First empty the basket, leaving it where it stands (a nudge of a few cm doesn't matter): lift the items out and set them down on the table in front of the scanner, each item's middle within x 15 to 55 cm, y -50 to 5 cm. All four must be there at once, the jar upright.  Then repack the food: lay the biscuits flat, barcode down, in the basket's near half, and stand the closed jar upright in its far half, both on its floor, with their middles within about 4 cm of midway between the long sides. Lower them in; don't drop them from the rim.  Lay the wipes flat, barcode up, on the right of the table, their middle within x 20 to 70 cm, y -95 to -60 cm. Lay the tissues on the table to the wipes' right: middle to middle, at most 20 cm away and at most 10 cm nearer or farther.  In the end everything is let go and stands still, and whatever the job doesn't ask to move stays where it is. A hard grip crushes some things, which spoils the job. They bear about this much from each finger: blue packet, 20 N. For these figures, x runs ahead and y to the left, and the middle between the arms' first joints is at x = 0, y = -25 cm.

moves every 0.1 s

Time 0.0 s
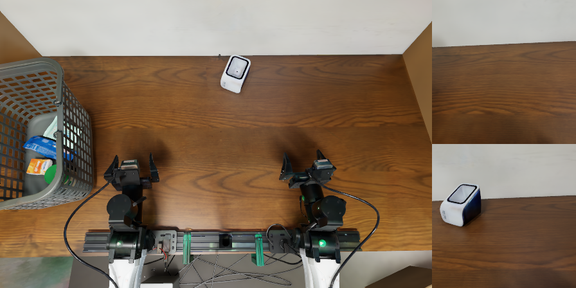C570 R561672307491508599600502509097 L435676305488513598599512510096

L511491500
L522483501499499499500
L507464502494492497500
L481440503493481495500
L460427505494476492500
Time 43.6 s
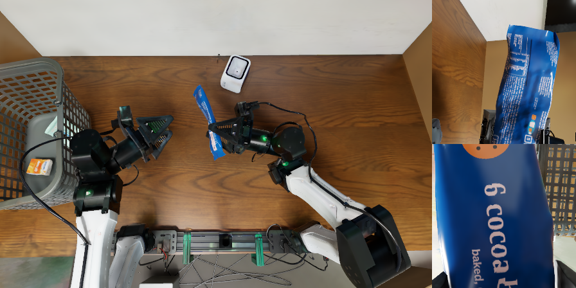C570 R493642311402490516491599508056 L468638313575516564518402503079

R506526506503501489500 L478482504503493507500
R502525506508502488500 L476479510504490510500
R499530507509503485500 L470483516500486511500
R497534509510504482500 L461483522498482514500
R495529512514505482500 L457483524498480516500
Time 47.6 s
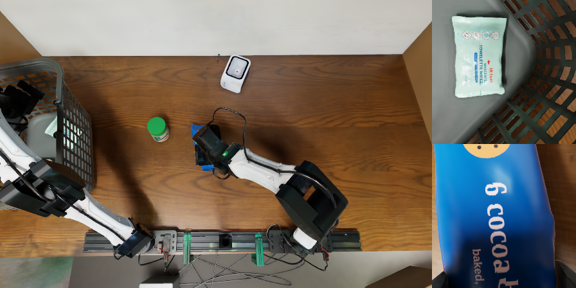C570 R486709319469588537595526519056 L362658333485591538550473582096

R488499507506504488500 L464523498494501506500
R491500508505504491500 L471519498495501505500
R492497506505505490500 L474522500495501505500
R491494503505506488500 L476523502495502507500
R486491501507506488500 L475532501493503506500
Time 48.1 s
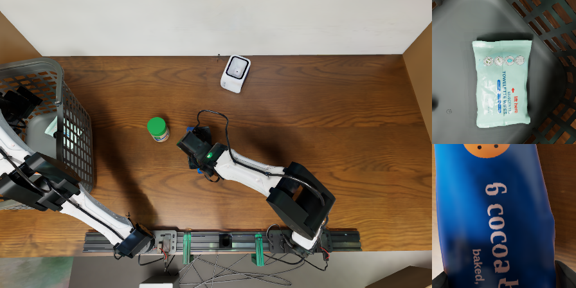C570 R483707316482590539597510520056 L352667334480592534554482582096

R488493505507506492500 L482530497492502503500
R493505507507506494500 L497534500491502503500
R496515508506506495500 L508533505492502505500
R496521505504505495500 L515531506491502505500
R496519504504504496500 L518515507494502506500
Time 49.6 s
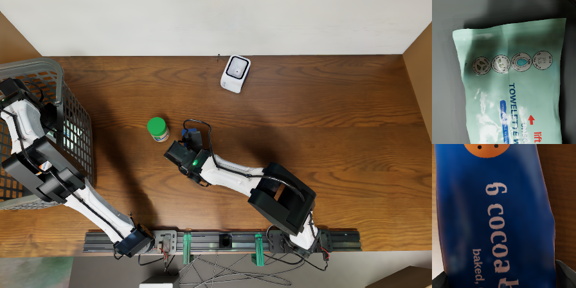C570 R478712316489588546598503518056 L355695338475595519560499580096

R504513502501503497500 L500492502502498503500
R505513501500503497500 L500492501501498502500
R505513501500503497500 L500490501502498502500
R505513501500503497500 L499489501502498502500
R505510501501503497500 L500489501502498502500
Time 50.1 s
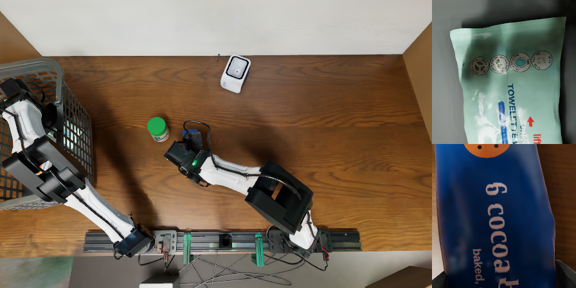C570 R479715316491588546599501517056 L356696338475595519560500580096

R503505501 L500489501502498502500
L500489501502499502500
L500490501
L499491501
L500495500
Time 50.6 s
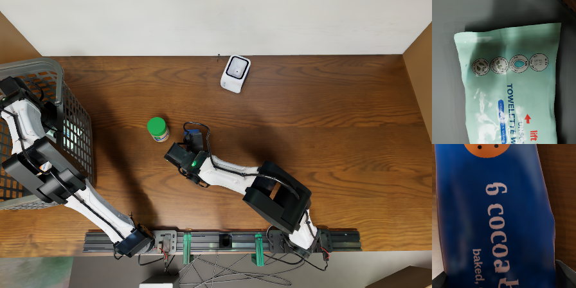C570 R480715316493588547599499515056 L355693338473594520559500581096

hold
hold
hold
hold
hold
R499500500500499500522
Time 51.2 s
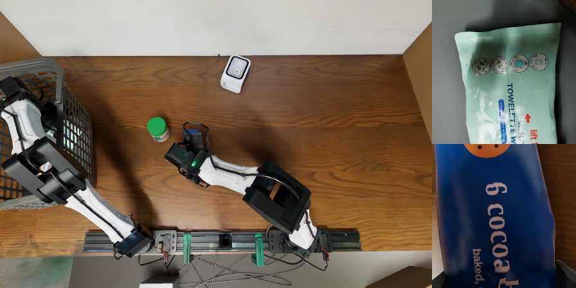C570 R480715316493588547599499515060 L356693338473594520559500581096

R499500500500499500522
R500500500500499500512
hold
hold
hold
R496491500500500501500 L497513504
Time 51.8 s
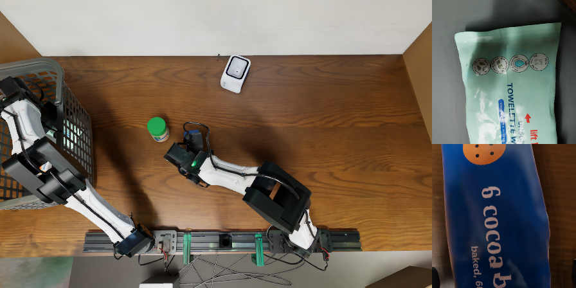C570 R479715317493588547599500515077 L355694338473594521559499581096

R492483501501500503500 L494526508500502500500
R492483501501500503500 L497526505
R491473499502500504500 L497536503496502497500
R492468496502500504500 L496543503495502496500
R491463495503500506500 L495548503495501496500
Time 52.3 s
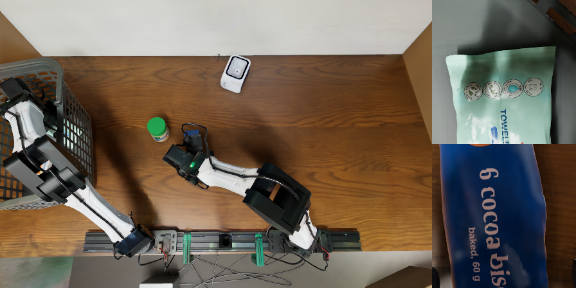C570 R480714314495589545599497517077 L353697342470592524560498580096

R489460499504501508500 L496544501495501496500
R493463498503502507500 L498535499496501496500
R497469497502502505500 L499530497496501496500
R498472496502502504500 L500529497496501496500
R498474497502502504500 L501530497495501496500
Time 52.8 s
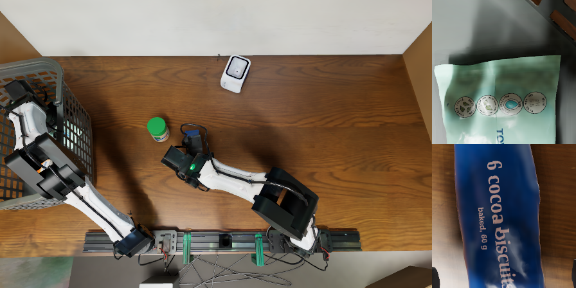C570 R480709311495589545598497517077 L351700343470592524560498580096

R498474497502502504500 L501531497495501496500
R499475497502502504500 L501531496495501496500
R499475497503501504500 L500530496495501496500
R498476499503501505500 L501529495495501496500
R498479500502502504500 L501528496495501496500
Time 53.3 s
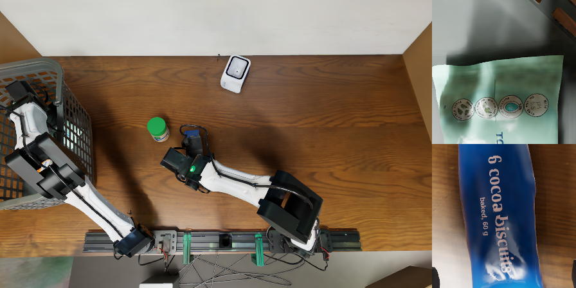C570 R481706309495589545598497517077 L351702343470592524560498580096

R500483500502502503500 L501528496495501496500
R499484500502502504500 L500527496495501496495
R498484501502502504500 L500522497496501497495
R498484501502501504500 L500511499498501498494
R498486501502501503500 L500501501500501499494
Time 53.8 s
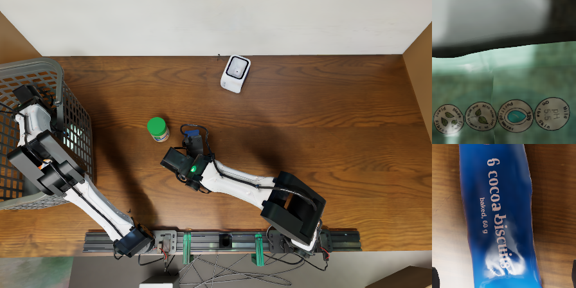C570 R481704309494589546599499516077 L352709342473594520561500579089

R499491501 L500498501501500500494
R499496501 L499498501501500500494
L499498501501500500494
L499498501501500500494
R498499501 L499498501501500500494
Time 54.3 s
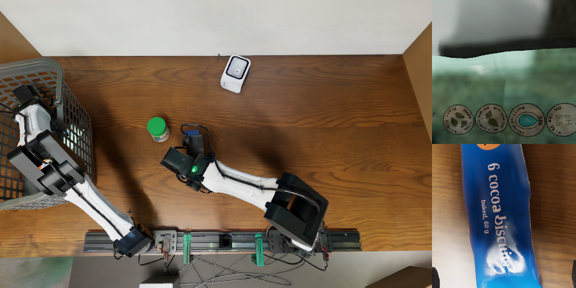C570 R481703309493588547599499516077 L352709342473594520561500579079

R498499501 L499498501501500500494
R499499501 L499498501501500500494
L499498500501500500494
L499498500500500500494
L499498500500499500494
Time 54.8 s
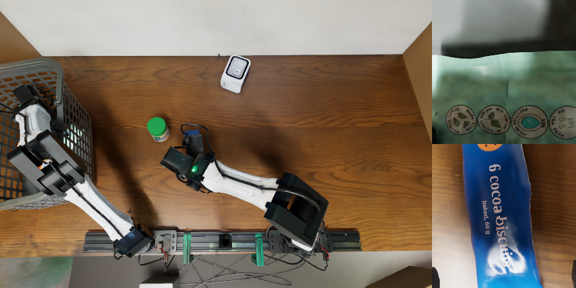C570 R481702309493588547599499516077 L352709342473594520561500579071

L498498500500499501494
L498498500500499501495
L499498500500499501495
L499498500500500500507
L499498501
L499498501
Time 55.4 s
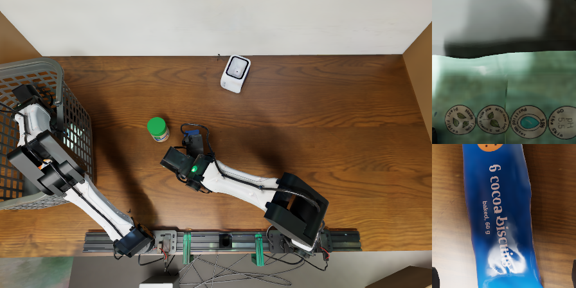C570 R481702309493588547599499516077 L352708343473594521561500579071

hold
L501502499
L501502499
L500502499
L500502499
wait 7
R500489500 L497486504502500502500
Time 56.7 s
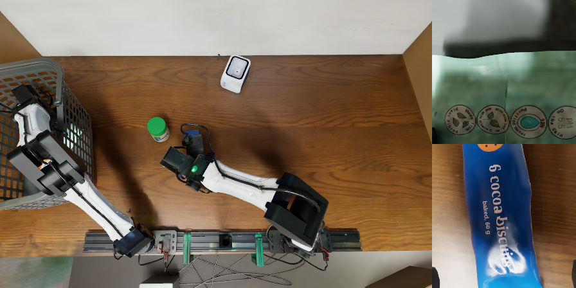C570 R481702309493588547599499516077 L352708342473594520561500579071

R500479500 L493472509504500504500
R501467500499500506500 L493451507505500503500
R501459500499499511500 L495436502505500502500
R502466498498498513500 L496436495506499502500
R504478498496498512500 L494438490509499502500
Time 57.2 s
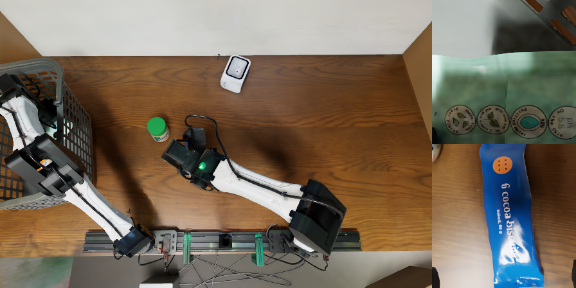C570 R480688310483586548598510516077 L350695342474594521560499580071

R506491496495497510500 L496438485509500501500
R508504493494496505500 L497444490509500502500
R509506491494496505500 L499440492511501503500
R508505492494496506500 L504439491512501502500
R509502492494496508500 L505435487512501501500
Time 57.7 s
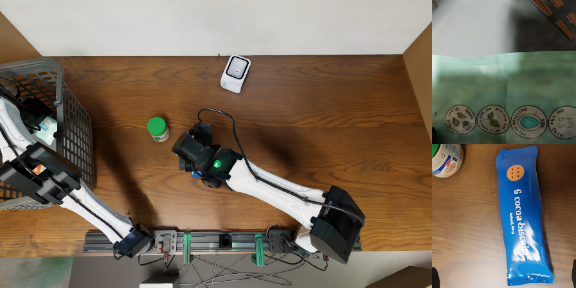C570 R481683310472584546596523517077 L349682336477594525558492581071

R508503493495496506500 L502442491511501502500
R508504492495495506500 L504440494512501503500
R508505492495495507500 L509440495512501502500
R509504491494495508500 L512436493513501501500
R507506491494496505500 L509443495512501502500
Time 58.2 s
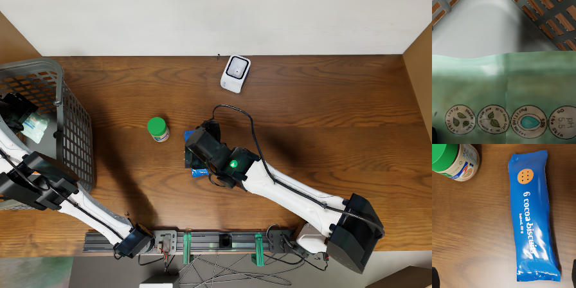C570 R484679310460580544592535518077 L350667332480592533557484581071

R506506491494495506500 L513442495513500502500
R506506491495495507500 L519442494513500501500
R509505491494495508500 L523438493514500500500
R506505490495495506500 L518445495513500501500
R506506490495495507500 L524448497513500501500
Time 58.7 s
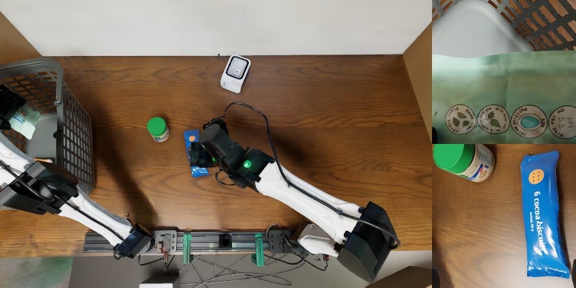C570 R485675310450576542587546519077 L354653330481589542557475578071

R506506490495495507500 L533454499511500499500
R508506490494495508500 L541453499511500497500
R505506491495495506500 L534460499510500498500
R505507490494495507520 L538462504510501498500
R506507490494495508520 L544465504509502497500
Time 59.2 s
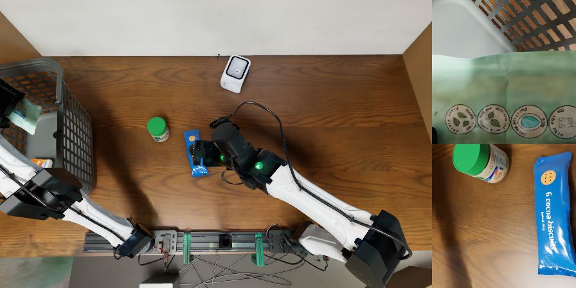C570 R487672310441570541580556520092 L364643330484586549555466577071

R507506490494495509509 L552467505508502496500
R505507489495495507500 L543473502507501496500
R504507489494495507500 L543478500507501495500
R505507489494495508500 L546484500506502494500
R507505490493495510500 L551483502506502493500
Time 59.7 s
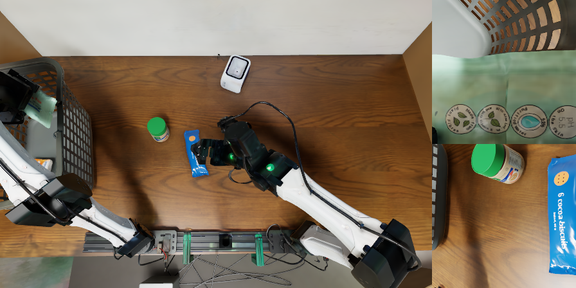C570 R489669309432562539573565522096 L379637332490584554555460573071

R505507489493495507500 L542482502507502495500
R504507488493495508500 L542482501507502495500
R504506488494495509500 L545485500507503495500
R507505488493495510500 L552486501508504494500
R505507489493495507500 L542486499507503495500
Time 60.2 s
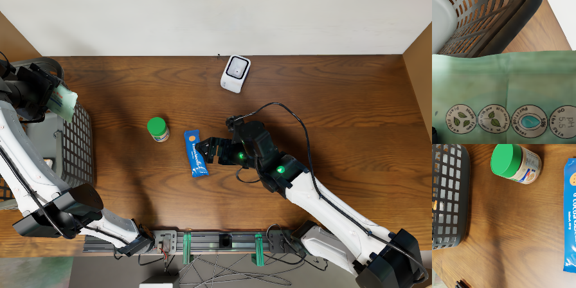C570 R492666309424554536563574522096 L394633334497581559556452568071

R504507489493495508500 L542487496507503493500
R504506489493495509500 L545489497508503493500
R506505488493495510500 L552490497508505492500
R505507488493495508500 L543490496507504493500
R505507487493494508500 L542490494508504492500
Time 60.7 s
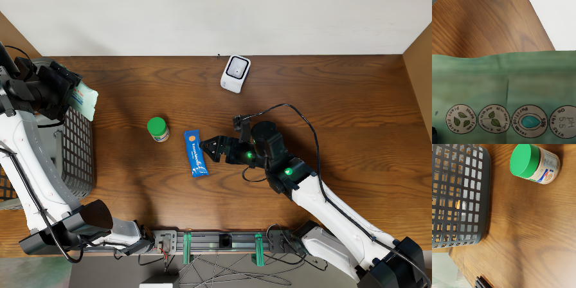C570 R493663308417545534553581523096 L409631335505576565556444561071

R505507488493494509500 L545493494508505492500
R506505488493494510500 L553495493508507490500
R504507487492494507500 L542493493507506492500
R505507487492494507500 L541494491508506491500
R506505488493494509500 L544497491509507491500
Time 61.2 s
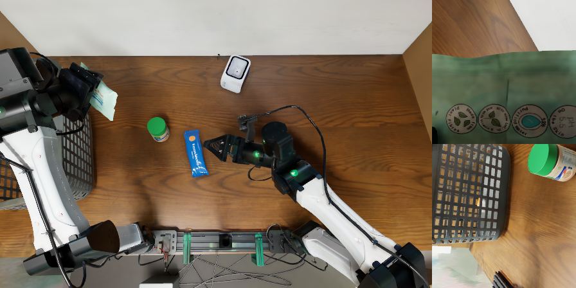C570 R496659308412535531543587523096 L423630335515568571555434551071

R507504488493494510500 L553499488509509489500
R505507487492494508500 L542497488507507491500
R505506487492493508500 L541497486507508490500
R507504487492493510500 L543499487509509489500
R508503487492493510500 L547501485509510488500
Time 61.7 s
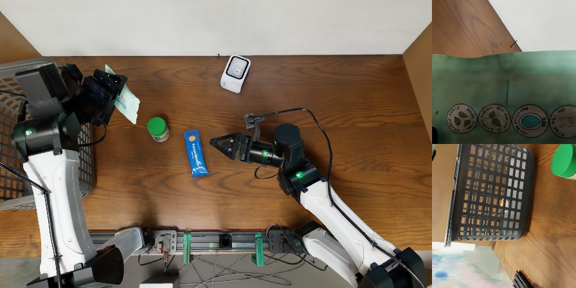C570 R498655307407522529530592524096 L439630334529557577553424537071

R509503485490492511500 L549501482509512487500
R510501485490492512500 L550502481510513486500
R509504485490492510500 L544504482508512488500
R510503484489491510500 L544506479507513487500
R512500485489491512500 L545506479508514486500
